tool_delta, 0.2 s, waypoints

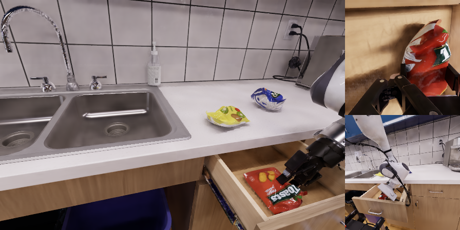R 351 387 349, -65 74 -16, -72 -67 -16, 56. Camera 469, 2 45 89, 100 -5 0

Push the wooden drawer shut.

R503498501500500499501
